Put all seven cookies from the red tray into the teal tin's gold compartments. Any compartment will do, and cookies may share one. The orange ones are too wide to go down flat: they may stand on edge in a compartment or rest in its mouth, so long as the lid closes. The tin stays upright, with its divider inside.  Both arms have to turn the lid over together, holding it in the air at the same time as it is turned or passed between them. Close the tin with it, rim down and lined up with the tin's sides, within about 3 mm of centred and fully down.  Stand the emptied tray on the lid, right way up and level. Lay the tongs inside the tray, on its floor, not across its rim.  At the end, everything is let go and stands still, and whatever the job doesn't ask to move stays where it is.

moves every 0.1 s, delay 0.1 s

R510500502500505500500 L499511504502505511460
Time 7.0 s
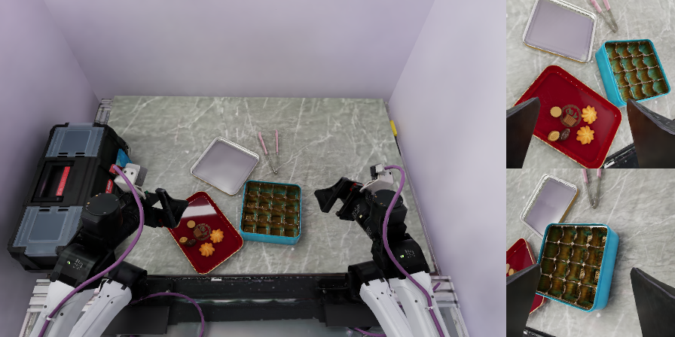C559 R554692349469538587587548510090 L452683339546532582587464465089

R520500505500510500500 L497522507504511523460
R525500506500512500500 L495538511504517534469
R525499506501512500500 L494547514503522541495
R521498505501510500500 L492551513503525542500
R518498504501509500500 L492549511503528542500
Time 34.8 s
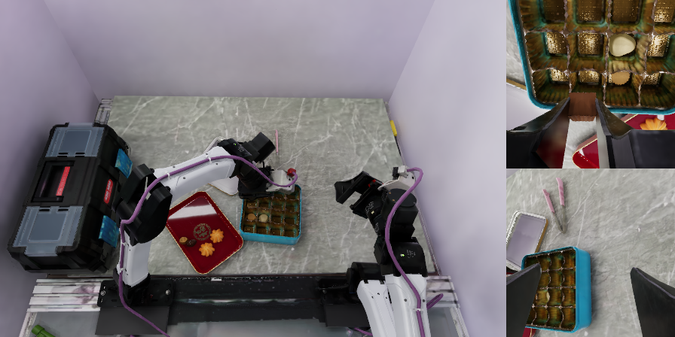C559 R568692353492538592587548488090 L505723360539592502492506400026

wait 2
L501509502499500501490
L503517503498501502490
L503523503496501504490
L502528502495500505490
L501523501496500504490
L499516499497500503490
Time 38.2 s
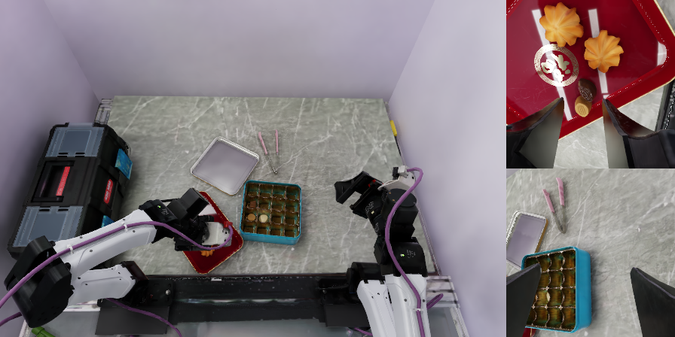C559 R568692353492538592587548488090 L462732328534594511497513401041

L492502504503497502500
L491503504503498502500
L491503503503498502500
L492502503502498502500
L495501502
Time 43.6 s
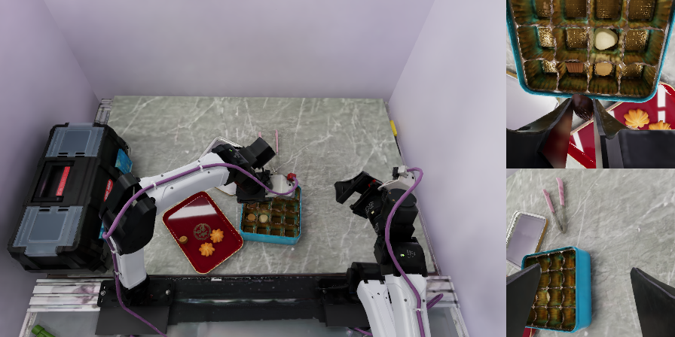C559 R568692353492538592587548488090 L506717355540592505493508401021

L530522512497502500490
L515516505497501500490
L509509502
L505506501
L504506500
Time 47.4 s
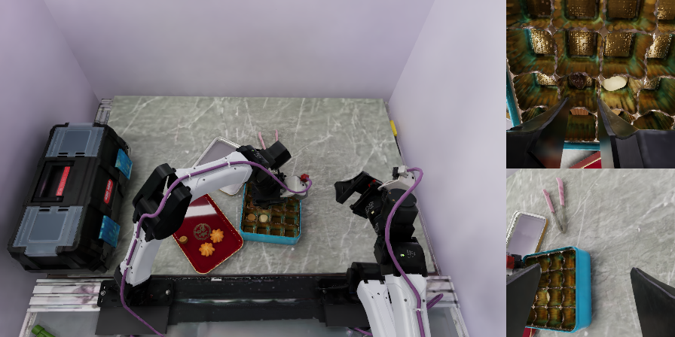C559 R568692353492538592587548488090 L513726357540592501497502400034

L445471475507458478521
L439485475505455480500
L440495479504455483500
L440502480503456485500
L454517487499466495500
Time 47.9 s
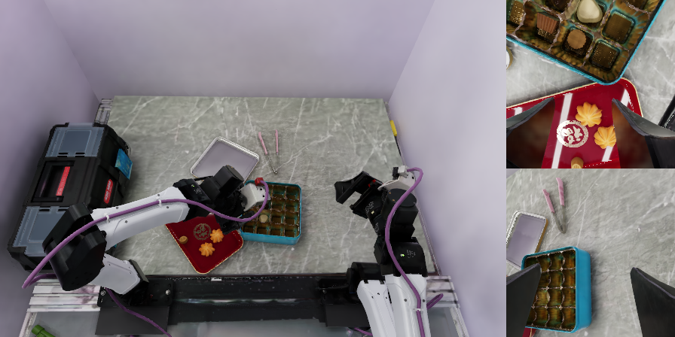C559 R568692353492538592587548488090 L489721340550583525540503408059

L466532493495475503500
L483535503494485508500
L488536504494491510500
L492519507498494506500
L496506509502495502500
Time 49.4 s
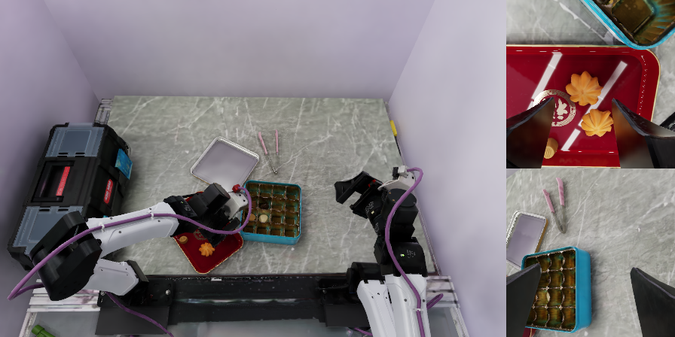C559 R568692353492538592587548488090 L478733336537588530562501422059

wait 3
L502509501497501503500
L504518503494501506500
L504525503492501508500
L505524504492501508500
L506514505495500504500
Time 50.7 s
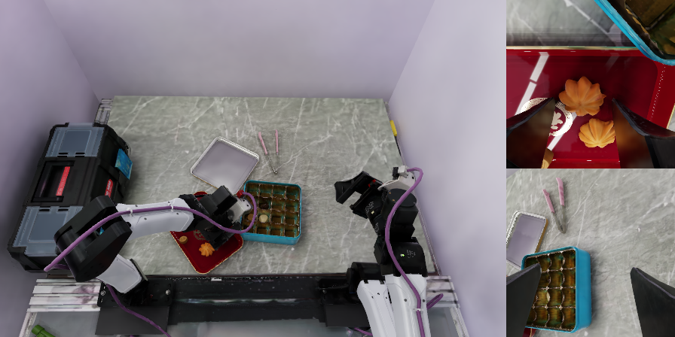C559 R568692353492538592587548488090 L477742335527594521562500422059

L506499504
L503499502
L502499501
hold
hold
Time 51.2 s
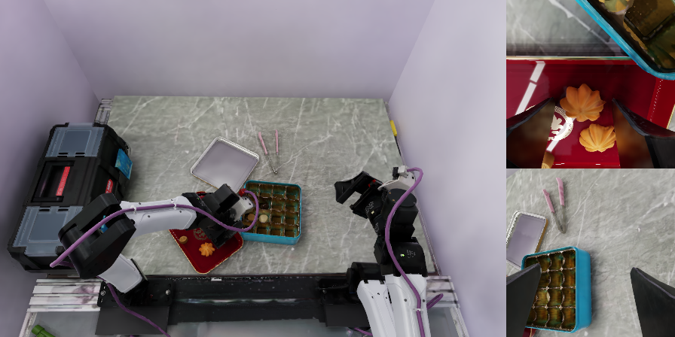C559 R568692353492538592587548488090 L478742337527594521562500422059

L500499500500500500460
L499500500500500500460
L499500500500500500460
L499500500500500500460
L499500500500500500460
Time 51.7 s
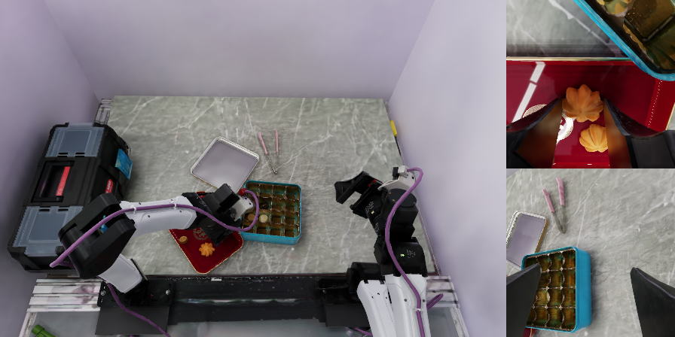C559 R568692353492538592587548488090 L478742337527594522562500422043

L499500500500500500460
L497487497501500499490
L494474495503501497490
L498447498509500490490
L503425503514500483490
L528419517522498473490
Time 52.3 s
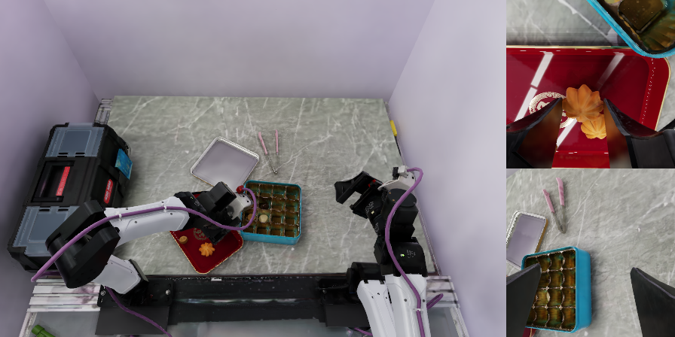C559 R568692353492538592587548488090 L478734337532591526562500422043

L550424529527498466490
L571445537527497464490
L585459541528497462490
L587472540526497463490
L582480538525497464490
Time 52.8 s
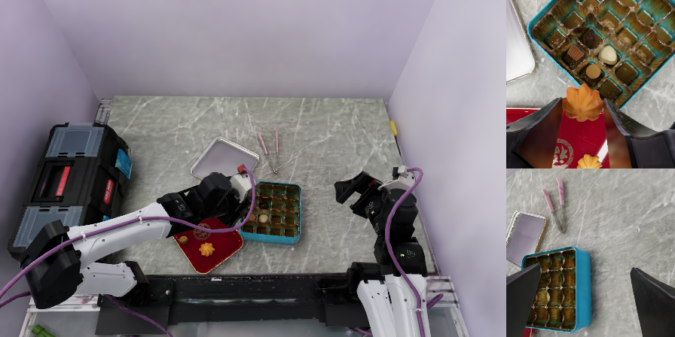C559 R568692353492538592587548488090 L497712348561561550563501422043

L573496533519497472490
L567506529514498479490
L551511521507499488490
L540506516504499492490
L527488511504499492490
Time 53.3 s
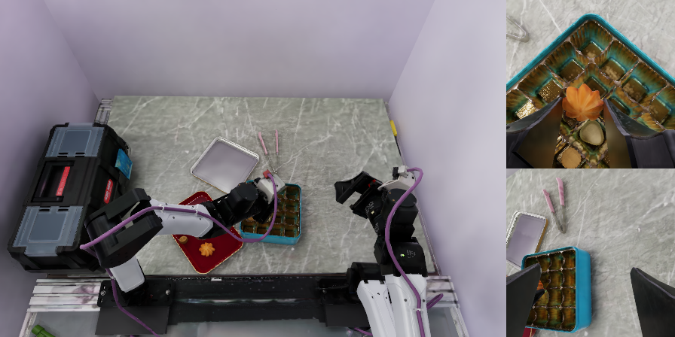C559 R568692353492538592587548488090 L520724358569545557563501422043

L518483505504499492490
L510487501503499494490
L507489500502499495490
L507490500502499495490
L507491499502499495490
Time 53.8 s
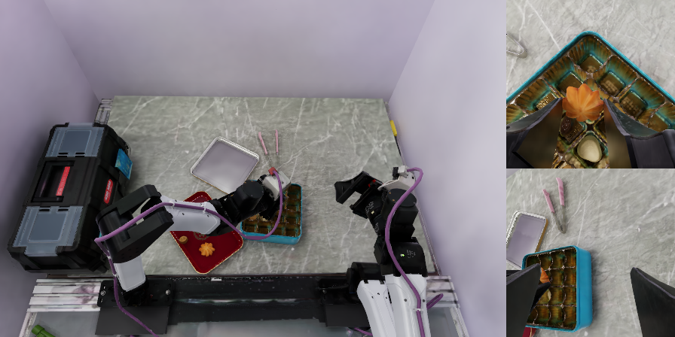C559 R568692353492538592587548488090 L523723360570541558563500423043

L507491499502499496490
L505494499501500497490
L502497501
hold
hold
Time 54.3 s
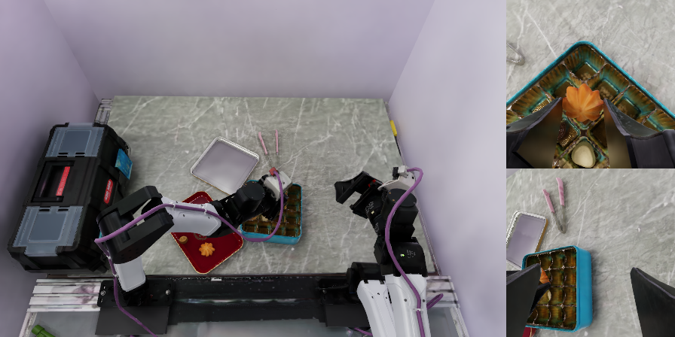C559 R568692353492538592587548488090 L525721359572537559564499423043

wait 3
L499502500
L499502499
L502509502499500502490
L505516505498499504490
L503522504497499505490
L499524501497499505490
L495517499498500504490
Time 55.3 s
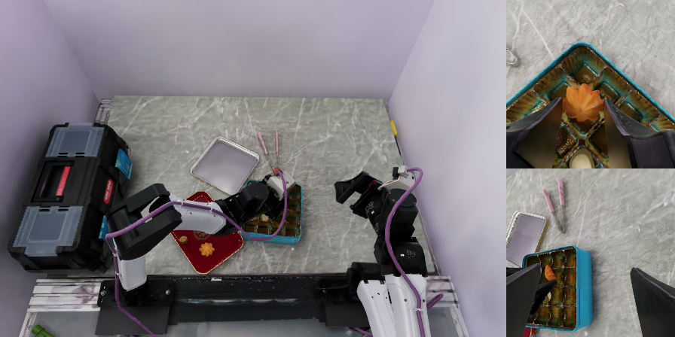C559 R568692353492538592587548488090 L527724361571540558564499423043

L495510499499499503490
L496505499
L496505499
L496505499
L496505499
L496505499
L496504499
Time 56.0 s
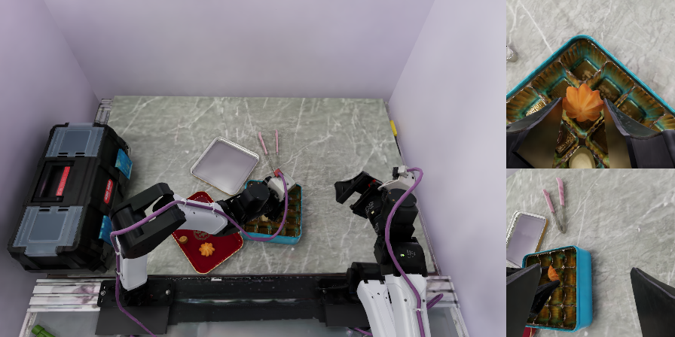C559 R568692353492538592587548488090 L527726361570541558564500423043

L496505498
L497504498
L497504498
L497504498
L498503498
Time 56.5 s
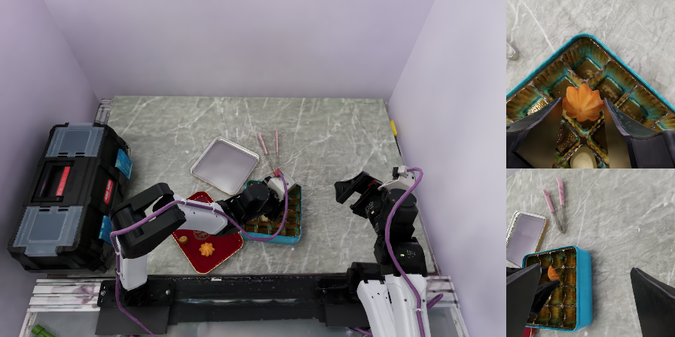C559 R568692353492538592587548488090 L527727361569542559564500424043

L498502498
hold
hold
hold
hold
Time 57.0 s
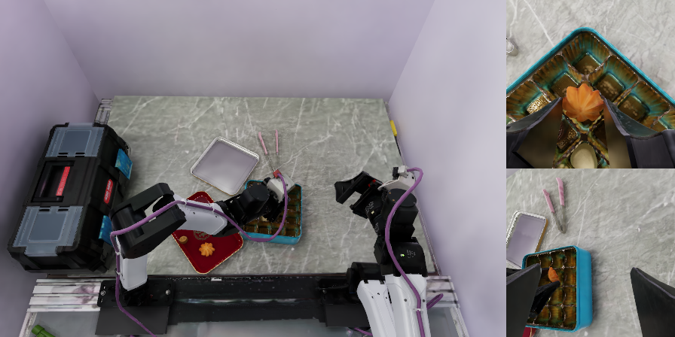C559 R568692353492538592587548488090 L526728360569543558564501424043

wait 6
L501499500500501499514
L501498500500501499509
L501498500500501499509
L501498500
L501498500
L501498500
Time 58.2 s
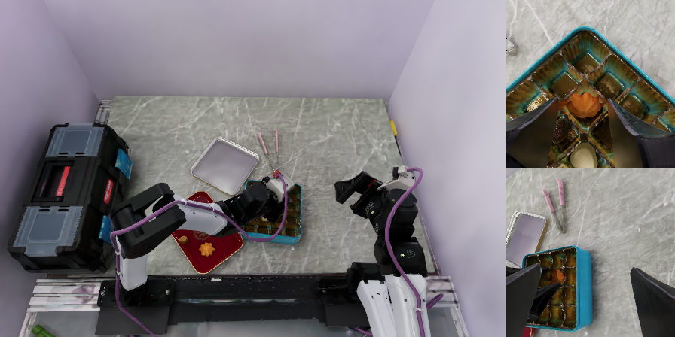C559 R568692353492538592587548488090 L526728360569543558564501424052

L496488497
L491478494
L469480480496501503508
L449486467492502509508
L431500456488503515506
L423512453485502519500
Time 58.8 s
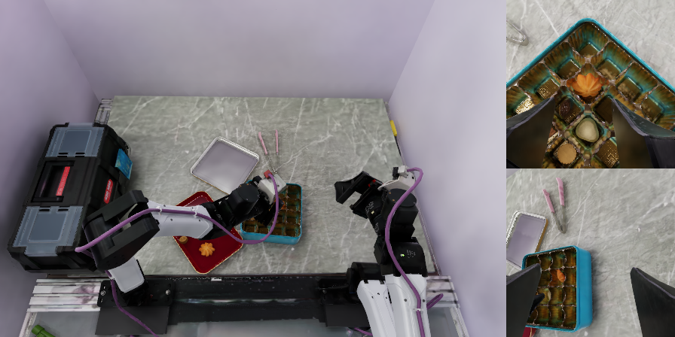C559 R568692353492538592587548488090 L517720354569545557563500423059

L419521451483502522500
L416526449481502524500
L416526448481502524500
L416524448481502523500
L427535455481502525500
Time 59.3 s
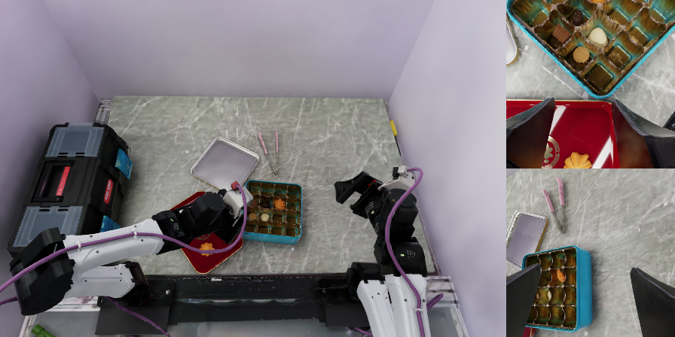C559 R568692353492538592587548488090 L490718338562562549562499422059

L438545462480501527500
L456551473481501525500
L468549480483500522500
L479534487488500515500
L488518492493500509500
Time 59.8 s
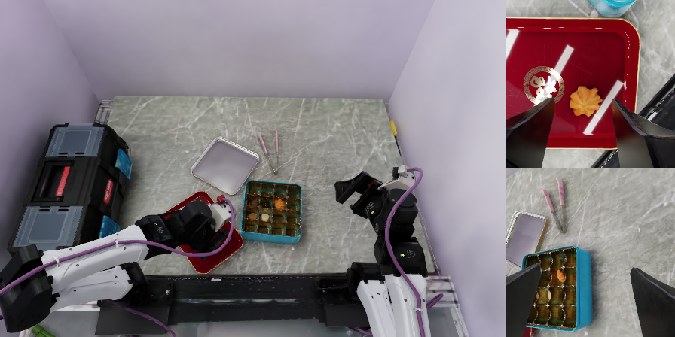C559 R568692353492538592587548488090 L473729328546581536562500422059

L493509495496500505500
L493507496496500504500
L493507496496500504500
L493507496496500504500
L494507496497500504500
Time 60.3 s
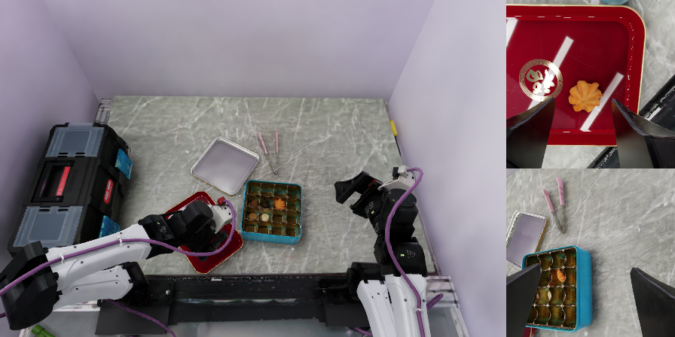C559 R568692353492538592587548488090 L472731327544583534562499422059

L496505497498501503500
L498502498
hold
hold
hold
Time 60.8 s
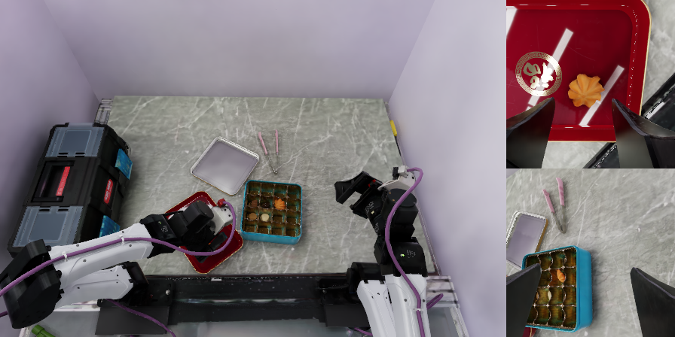C559 R568692353492538592587548488090 L471733326541585532562499421059

hold
L503509502497500504500
L506519503493500509500
L506524504491500511500
L509519506493500509500
L510508507497500504500
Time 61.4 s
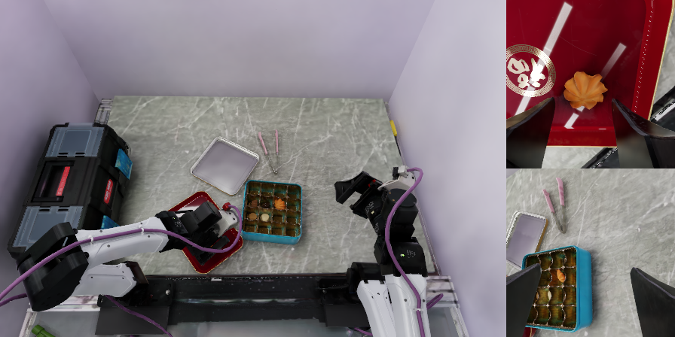C559 R568692353492538592587548488090 L469741324529593522562500421059

L512500508500500500500
L509500506
L507499505
L507499505
L507499505
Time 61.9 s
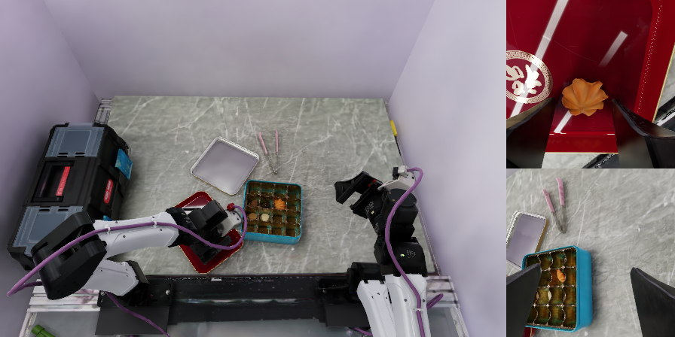C559 R568692353492538592587548488090 L469743325525595519562500421059

L507499505
L507499505
L507499505
L507499505
L507499505
L507499505
L507499505
L507499505
L507499505
L507499505502500498460
L507499505502500498460
L506499505502499498460
L504500503501499499460
L504500503501499499460
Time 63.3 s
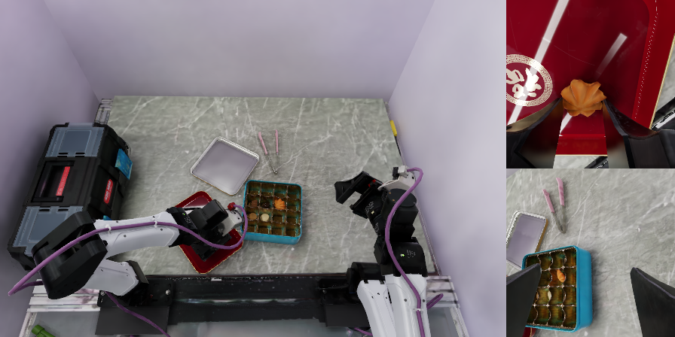C559 R568692353492538592587548488090 L470742325526595520562499421041

L504500503501500499460
L501489501502500498490
L498478499503500496490
L502455502508499489490
L506434505513498483490
L527424517520497475490
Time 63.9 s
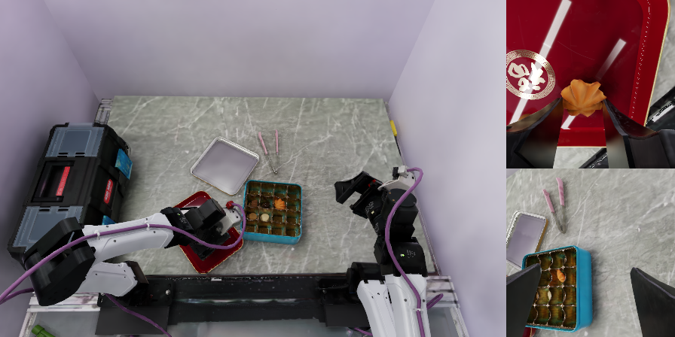C559 R568692353492538592587548488090 L471737326531592524562499421041

L547424527524496469490
L564445532523496469490
L576459537523495468490
L582465540523494467490
L582466541523493466490
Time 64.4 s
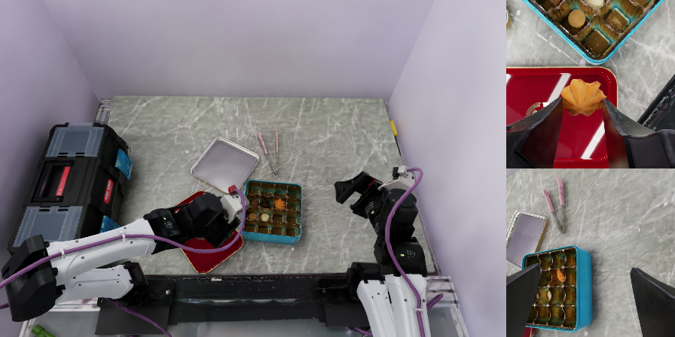C559 R568692353492538592587548488090 L489718334558569544561499421041

L578470538522494467490
L574472536521494469490
L566484531516495476490
L560493528511496483490
L548490523507496488490
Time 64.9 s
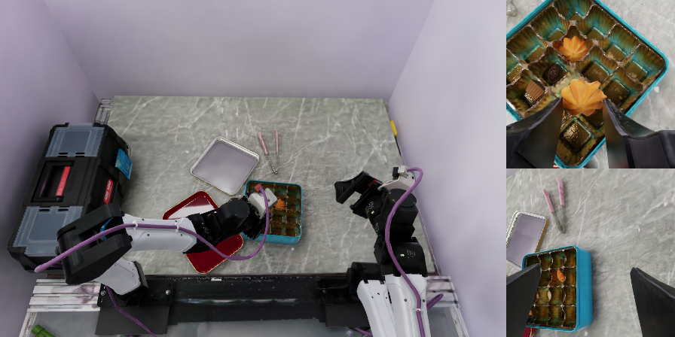C559 R568692353492538592587548488090 L514723345569547555562500422041

L540485520506497490490
L525478513505497491490
L516478508504497492490
L510479505504498493490
L509480504503498494490
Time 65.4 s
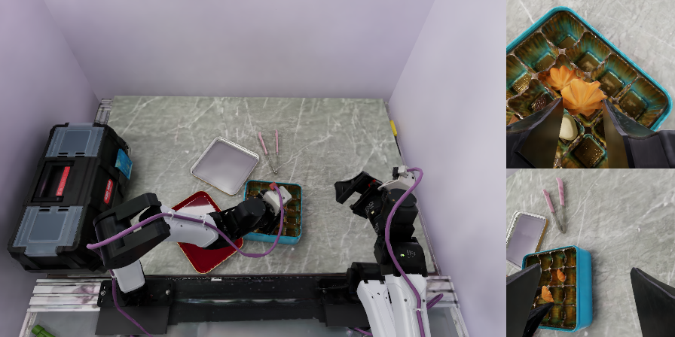C559 R568692353492538592587548488090 L523726350570543557563500422041

L509481504503498494490
L508481503503498494490
L507483503503498495490
L504487502502498496490
L502491502501499497490
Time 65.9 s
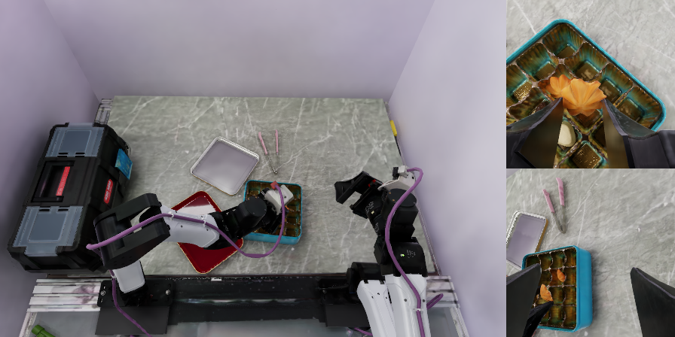C559 R568692353492538592587548488090 L525723350571539558563500423041

L501493502
L500495501
L500496499
L501496499
L500497499
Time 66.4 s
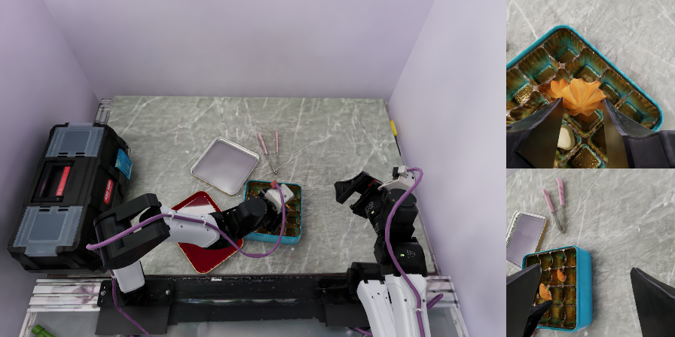C559 R568692353492538592587548488090 L526722351571538559564499423041

L500498500
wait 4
L500509498499500502490
L499517497498500503490
L499522497498500505490
L498527498497500506490
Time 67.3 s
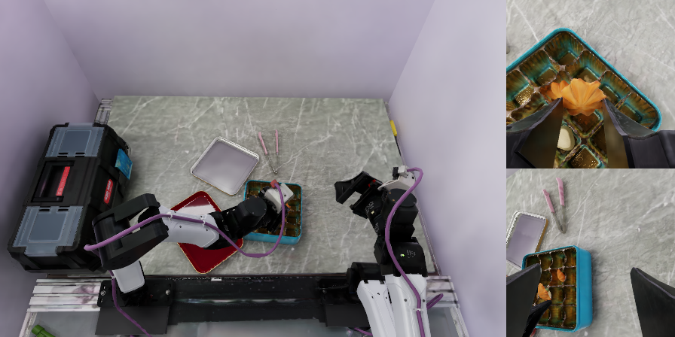C559 R568692353492538592587548488090 L526721351572537559564499423041

L498527498497500506490
L497523499497499505490
L498518499498499504490
L498515499498500504490
L498515499499500504490
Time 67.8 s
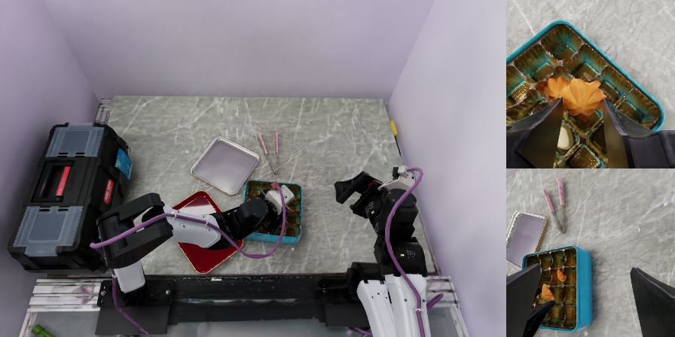C559 R568692353492538592587548488090 L526724350571539559564499423041

L498515500499500504490
L498514500499500504490
L498510500
L499504500
hold
hold
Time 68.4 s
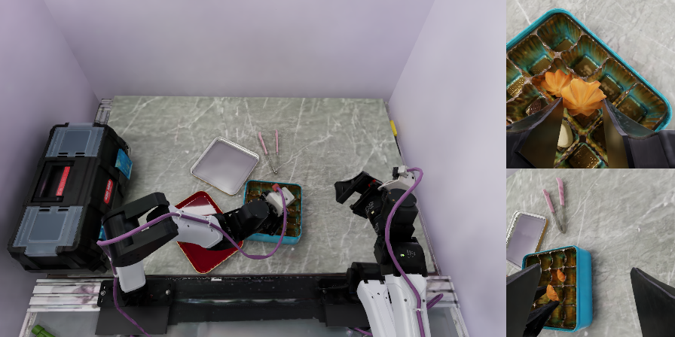C559 R568692353492538592587548488090 L526727350570542558564500423041

L499500500500500500514
L499500500500499500509
L499500500500499500509
hold
hold
hold
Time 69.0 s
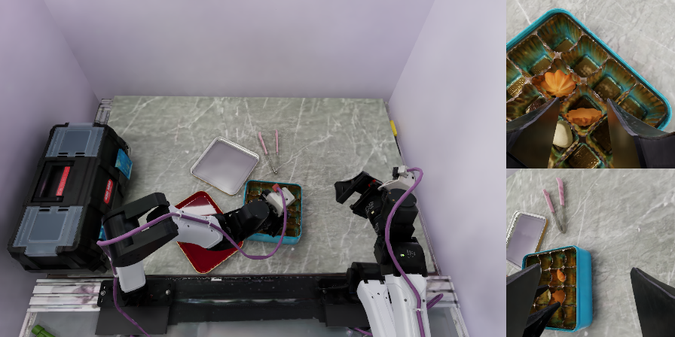C559 R568692353492538592587548488090 L526727350570542558564500423050

hold
L493494497500501501500
L486488494499502502500
L462492487496503509490
L440496480492505516490
L421506475489506523493
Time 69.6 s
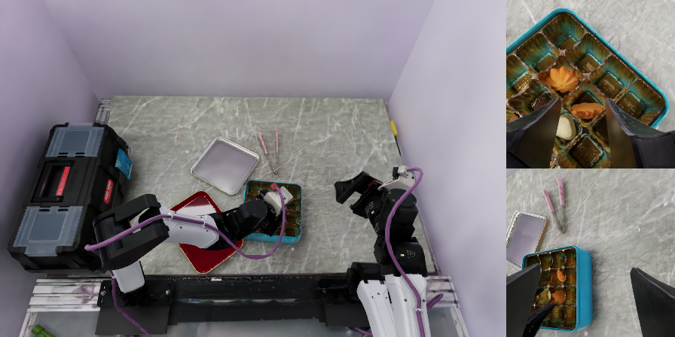C559 R568692353492538592587548488090 L522724348569544558564501423043

L411516475487507527500
L407525471485508530500
L405530467484509531500
L406529464483509531500
L407526463483509530500
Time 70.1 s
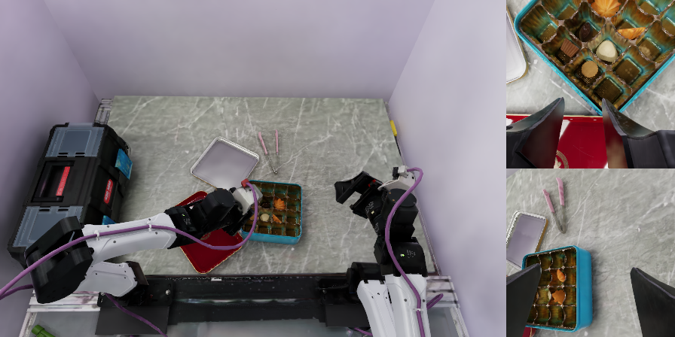C559 R568692353492538592587548488090 L493720344558563552562508422040

L410526464482508529500
L412527465482506527500
L422535469479501524500
L432540473478497520500
L450542476479495516500
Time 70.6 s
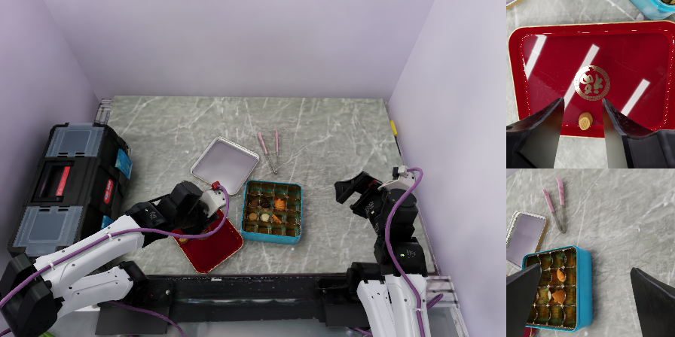C559 R568692353492538592587548488090 L464722339538582543560514421040

L464539478481496511500
L481528480486499507500
L489519483490501503500
L494513485493502502500
L494512486493502501500
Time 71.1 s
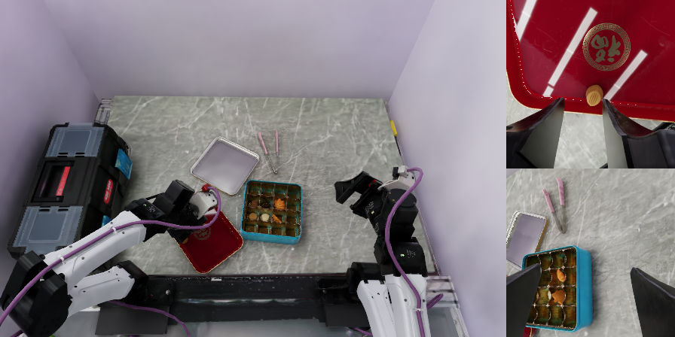C559 R568692353492538592587548488090 L454730336527590535564511424040

L494511486493502501500
L494511486493502501500
L495510487494501501500
L497506491496501501500
L499503495
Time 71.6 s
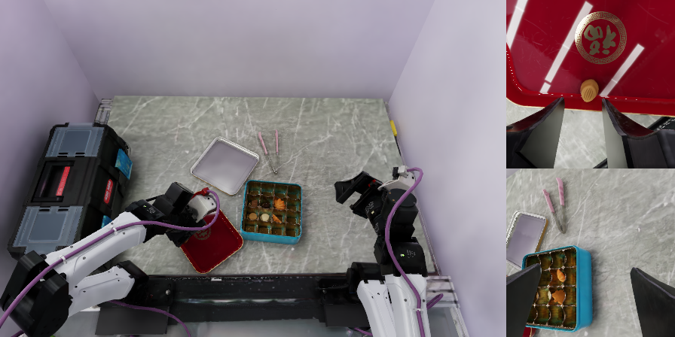C559 R568692353492538592587548488090 L453732333526592530563508423040

hold
hold
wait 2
L502509503495500504500
L504519505489500507500
L504524505486500510500
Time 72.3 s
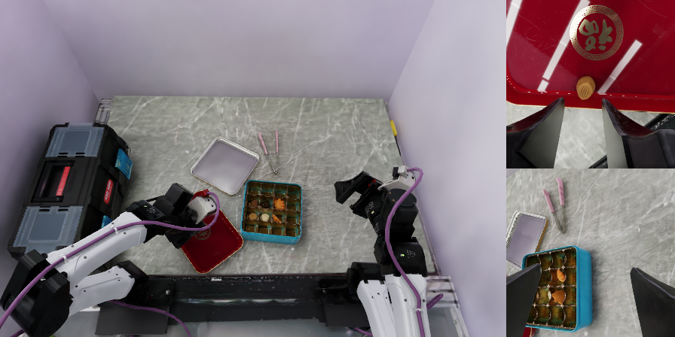C559 R568692353492538592587548488090 L452734332524593526562506422040

L506521509488500508500
L508509511495500504500
L508502512499500501500
L507498511
L507497510
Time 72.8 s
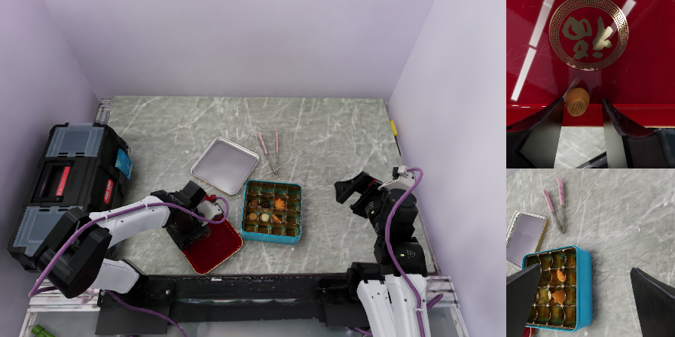C559 R568692353492538592587548488090 L451743330512599508562499422040

L507497510503500498500
L507497510503500498500
L507497510503500498500
L507497510503500498500
L507497510503500498500
L506497509503500498500
L504497506
